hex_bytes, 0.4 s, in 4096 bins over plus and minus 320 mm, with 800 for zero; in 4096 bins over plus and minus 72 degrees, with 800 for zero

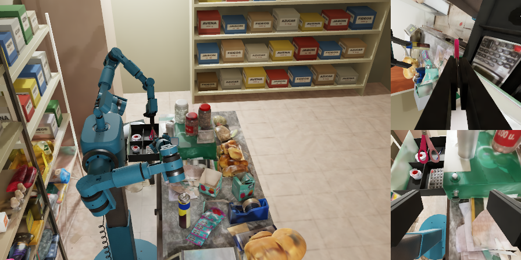R -175 1296 1677, -10 67 73, 100 6 8, 72. L -274 1310 1892, 8 63 -77, -34 74 58, 3. Camera 1530, 0 58 81, 100 0 0

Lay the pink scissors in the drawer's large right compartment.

80080080080080080000081781680280B80A80AFFF
